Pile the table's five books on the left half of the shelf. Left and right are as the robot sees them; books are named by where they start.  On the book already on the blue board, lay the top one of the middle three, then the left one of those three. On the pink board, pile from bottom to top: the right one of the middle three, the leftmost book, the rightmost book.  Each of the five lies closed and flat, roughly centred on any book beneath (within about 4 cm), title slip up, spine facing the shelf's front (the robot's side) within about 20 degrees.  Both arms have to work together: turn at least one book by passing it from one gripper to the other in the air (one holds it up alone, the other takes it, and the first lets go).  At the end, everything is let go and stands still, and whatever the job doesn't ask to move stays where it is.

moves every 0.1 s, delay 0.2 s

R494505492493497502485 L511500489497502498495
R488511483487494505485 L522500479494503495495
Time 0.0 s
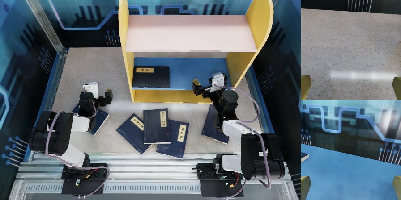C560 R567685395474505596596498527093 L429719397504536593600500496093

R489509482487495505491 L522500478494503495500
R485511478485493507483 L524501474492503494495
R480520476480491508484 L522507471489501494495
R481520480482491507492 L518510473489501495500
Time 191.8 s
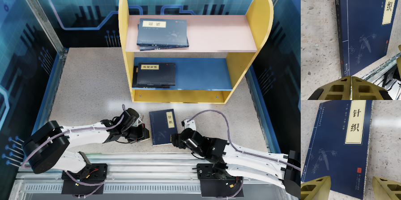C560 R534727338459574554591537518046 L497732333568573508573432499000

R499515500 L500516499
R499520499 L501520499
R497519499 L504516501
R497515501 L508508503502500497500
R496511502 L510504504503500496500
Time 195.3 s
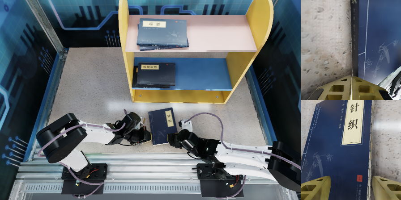C560 R531732340459572556591538517046 L499741334569572508572431499000

R470466487498490499500 L496507496
R469467488498492498500 L496507496
R469469488497493497500 L496507496
R468473487497494496500 L496507496
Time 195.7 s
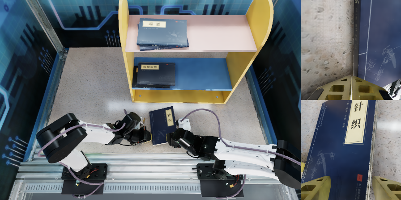C560 R530726339465576555594528520046 L499741334569572508572431499000

R468476487497495496500 L496507496
R468480486496496496500 L496507496
R467483486496496496500 L496507496
R466485485496497495500 L496507496
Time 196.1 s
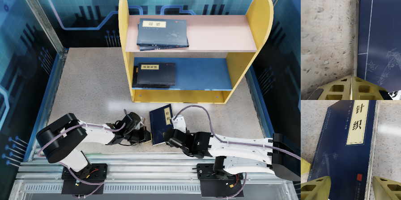C560 R527719339476578557597514521046 L499741334569572508572431499000

R466487485496497495500 L496507496
R465489485495498495500 L496507496
R465491485495498495500 L496507496
R465494485495498495500 L496507496
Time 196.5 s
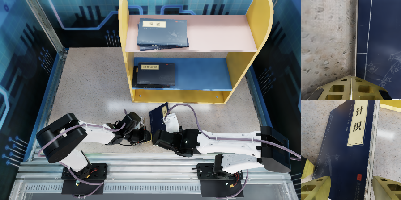C560 R523714339488579560598499521046 L499741334569572508572431499000

R468499485495498495500 L496507496
R473503485494499496500 L496507496
R480508486493499498500 L496507496
R484510486493499497500 L496507496
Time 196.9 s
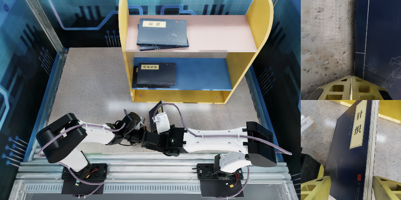C560 R516708339495577563597490521046 L499741334569572508572431499000

R485511486493499496500 L496507496
R484511486494499494500 L496507495
R485511487494499494500 L496507496
R489513487493499494500 L496507496
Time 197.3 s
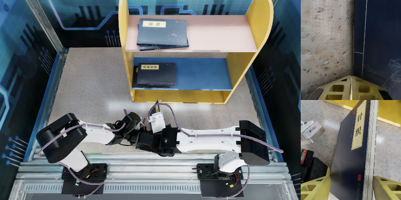C560 R512707338496576564597488520046 L499741334569572508572431499000

R494515487492499495500 L496507495
R498516488492500495500 L496507496
R499517488492500495500 L496507496
R499517488492499495500 L496507496
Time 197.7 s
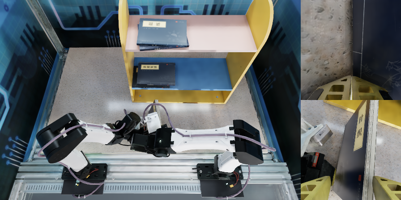C560 R509706338497576565597487520046 L499741334569572508572431499000

R499517488492499495500 L496506496
R500517488492499495500 L496506496
R499517488492499495500 L496506496
R499517488492499495500 L496507496
R500517488492499495500 L494498508500499504500
R499517488492499495500 L491489520500497507500
R499517488492499495500 L489482528501496508500
R499517488492499495500 L488472535502496510500
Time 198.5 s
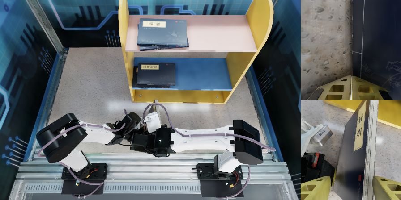C560 R509706338497576565597487520046 L499741334569572508573431499000

R500517488492499495500 L489462535503497509500
R500517488492499495500 L492460530503499507500
R499517488492499495500 L493457524503500508514
R499517488492499495500 L493456519502500509510
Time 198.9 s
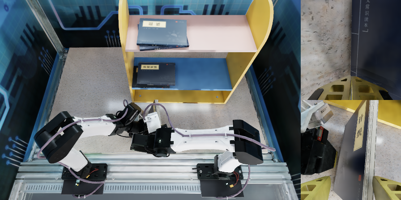C560 R509706338497576565597487520046 L496735344561578512579438503000

R499517488492499495500 L495458516502500508507
R499517488492499495500 L497453513501500508518
R499517488492499495500 L497451509500500509519
R499517488492499495500 L497459505500500507511
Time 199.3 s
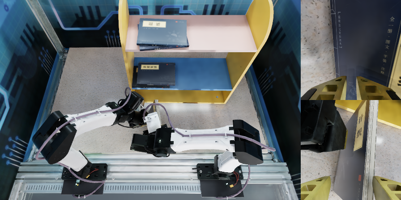C560 R509706338497576565597487520046 L496725350555582513583444502015

R499517488492499495500 L501461502500500506521
R499517488492499495500 L503466497498500507520
R499517488492499495500 L516475498499500505524
R499517488492499495500 L527488501499500503515
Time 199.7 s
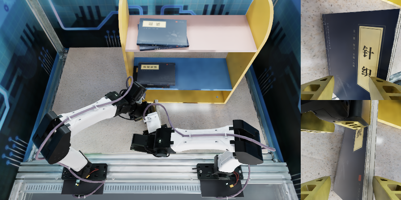C560 R509706338497576565597487520046 L497713353550585515586449503044

R499517488492499495500 L525511500498499503512
R499517488492499495500 L522521502498498502505
R500517488492499495500 L518520506
R499517488492499495500 L517516509503497496500
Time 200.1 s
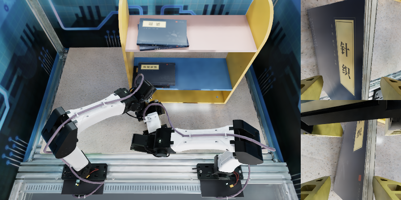C560 R509706338497576565597487520046 L504714352546588511589454502066

R500517488492499495500 L509511508503498496500
R499517488492499495500 L504506506503498496500
R505506490495499495500 L490493504503499496492
R510494493498500494500 L477485503503499496492
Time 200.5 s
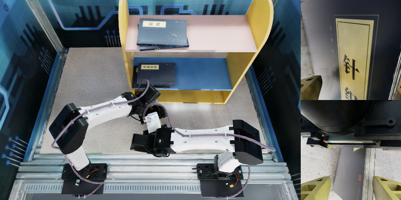C560 R509706338497576565597487520046 L506722352544589511589455503067

R522488491497500501500 L470481502503499497485
R535481490495500507500 L465482500502499498489
R534483490495499507500 L476485499501500499495
R538488492494499508500 L485488496
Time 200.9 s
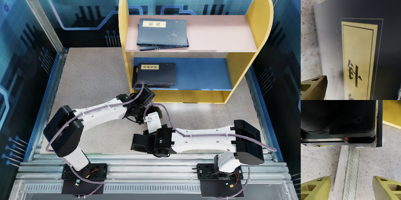C560 R510704337495576565598490520046 L501722353545588514589454504052

R539499494493499507500 L491489496
R541506496492498505500 L492488497
R525502496494498504500 L493486498500502498492
R509502496495497500500 L494485498500501497492
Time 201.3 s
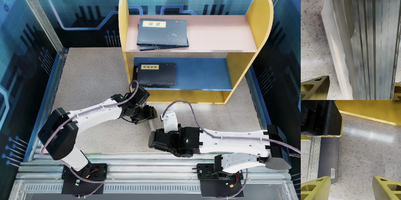C560 R522699336485576563598504519046 L497721353544588515589455504050

R500506495496496497500 L496485497500501497488
R501508496496497495500 L499484497500501497492
R501508496497497495500 L499484497500501497461
R502508497497498495500 L499484498500501497465
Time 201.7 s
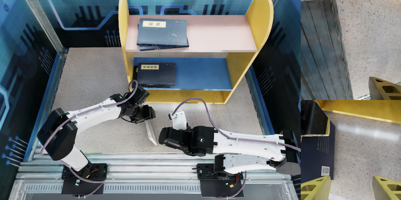C560 R526698336480576562598510519046 L496721353544589515589455504037

R502507497497498496500 L500483499500501496486
R503505498498499497500 L501482500501501496492
R503503499 L501477501501501496492
R503502499 L501472501501501496492
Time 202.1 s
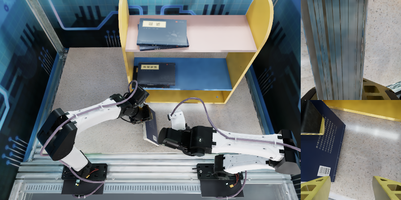C560 R525699335480578560597509521046 L495721352543589513590456504009

R503502499 L500466501502501496492
R503502500 L501460503503501495492
R503501500 L502457505504501494492
R502501500 L501459505504501493492
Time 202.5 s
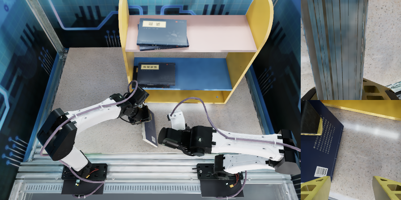C560 R525699335480578559597509521046 L494721351541590511591458505009

R502501500 L500462505503501494492
L500464504503501494492
L501463503503501494492
L502462503503501493492
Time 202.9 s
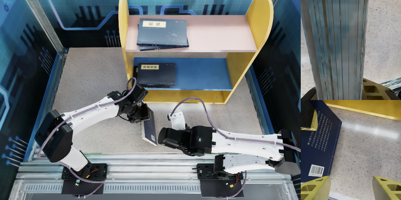C560 R526699335481578559597508521046 L493717351541590512591458505009

L502465503503501493492
L503467504504501493492
L503470503503501493492
L504471503503501493492
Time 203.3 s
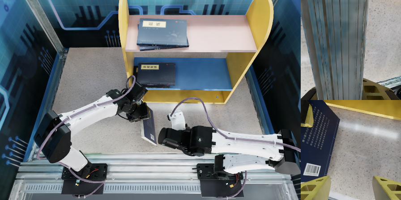C560 R526699335481579559597508521046 L493715351541590512591458505009

L504470504504501493492
L504470504504501493492
L504474504503501493492
L503484502502501496492
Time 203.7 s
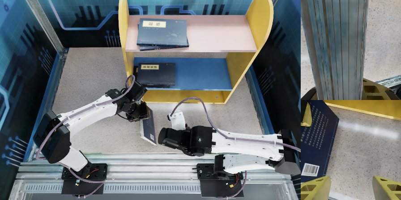C560 R526699335481579559597508521046 L492713351542590512590457504009

L501496499
L500503498
L500503499
L501502500
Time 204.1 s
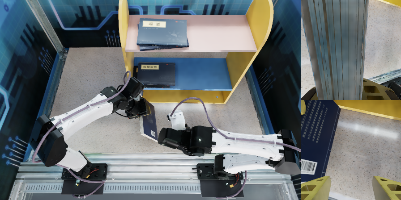C560 R526699335481579559597508521046 L493707352547587515588453502009

L501502500
L501502500
L501502500
L501502500
L501502501
L501502501
L500502501
hold
L500502501
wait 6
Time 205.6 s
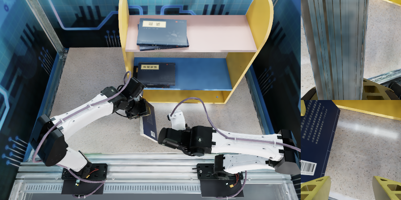C560 R526699335481579559597508521046 L493707352546588514588453503009

R500492502500498507500 L500485500503501497492
R500484504500496515500 L500470500505503495492
R499484502500495515500 L501469500505503495492
R491476501500493521500 L501461498509506491492
R485475501499490524500 L499459495512509487492
R485473503499489527500 L498458494515511485492
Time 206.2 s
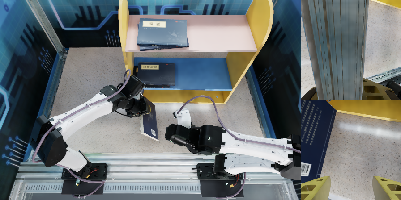C560 R530697336476577560597515520046 L494704353548586516587451500009

R484467502500488530500 L499459495517512483492
R481463500501486532500 L501464495518513482492
R479461500502485533500 L503466496518514482492
R479460499503484533500 L504464497520514481492
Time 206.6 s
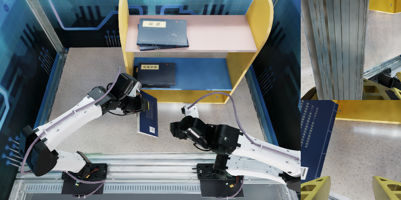C560 R531693339459571558591535521046 L494693352560577522580442486009

R478457498504483533500 L506460498521515480492
R478454497505482534500 L506458498522515479492
R478451497506481534500 L507457498522516478492
R478449496507481535505 L506457496523516479492
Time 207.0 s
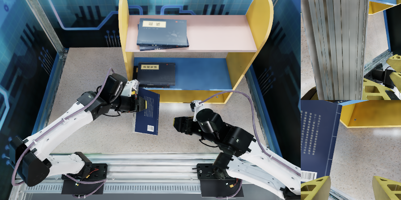C560 R532688342441559555579557523046 L494686352573564525569435468009

R479447494509480535505 L506456495523516479492
R480446493511480533500 L506454494525516480492
R482443492513480532500 L505454494527515481492
R484440491518479527500 L504455493528514483492
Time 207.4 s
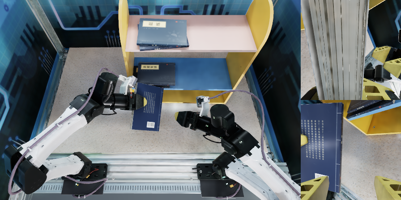C560 R531683344425541552560576527051 L495677353584548524553431451009

R486440490523479522500 L503456492530513484492
R488441490529479516500 L502456493531513485492
R489445490532479511500 L501456493531512486492
R491450492535480507505 L500457493532512486492
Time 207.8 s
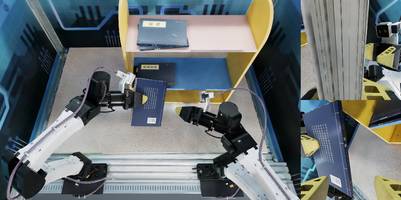C560 R529674347414520547540584538051 L497668353592532523538437432009

R492453491537481505505 L499457491532511487492
R494453490539481505500 L498457490532511487492
R494452489540481504500 L498457489532511487492
R496453488540482504500 L498458489533511487492
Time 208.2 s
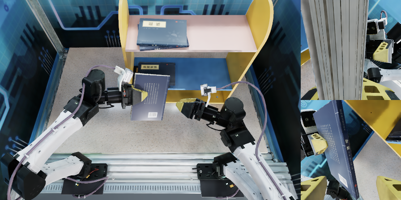C560 R528665349409506540530576558055 L498658354596518519526452416009

R496454487540482503500 L497458489533511487492
R497452485542482503500 L497460489533511487492
R498451485542483503500 L497462490532511488492
R499449484543484502500 L498464491531510489492
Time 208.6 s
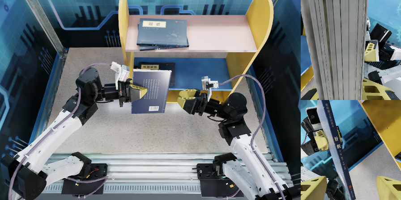C560 R527658352405495530521561577055 L499648354599504513513473405009

R500447482544484502500 L498464491531510489492
R500450482543485502505 L497470492525507491492
R501453481542485502505 L496474493519504492492
R488461479533488501500 L496478493514502494492
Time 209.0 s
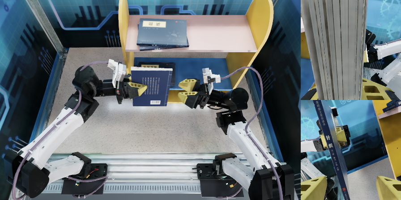C560 R526649356402487517511539592056 L500641353600494503502494400009

R479469478525492500500 L496482495510501495492
R473475478518495500500 L496485497508500496492
R478481485512497500500 L496486498507499497492
R482485495507500501488 L497489499505499498492
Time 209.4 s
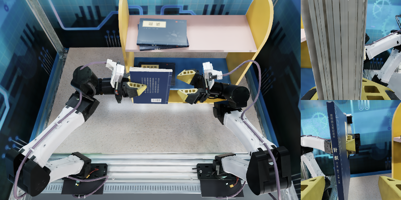C560 R523640354402483503501515599060 L500637352599490498498503400009

R484488499505501501488 L498492499503499498492
R484487498504501501494 L499495499
R486486497505501501500 L499498499
R488486498505501501500
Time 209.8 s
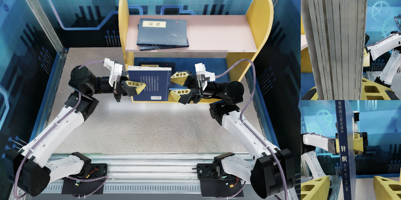C560 R517639352401483500499511599048 L499634351599488498499508400009

R491486497505501501500
R491485496505500502492
R490485495505500502492
R490485495505499502495
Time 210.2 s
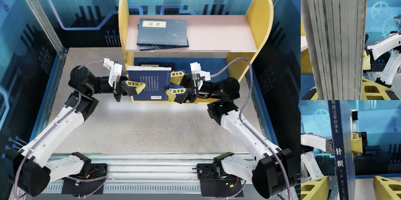C560 R514638352401484502500511599047 L499634351599487498499508400009

R492486495505499502500
R495487496505500502500
R496488496505499501500 L500502502
R496488496505499501500 L500502502
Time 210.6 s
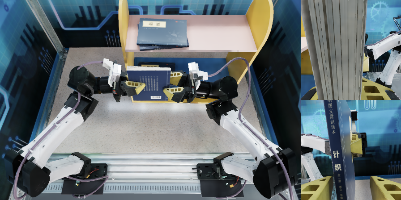C560 R512637352401484502500511599041 L499633351599487497499509400009

R497487495505499501500 L500503502
R497487495505499502500 L500502502
R498490495504499502500 L500502502
R499494497503499501500 L500502501
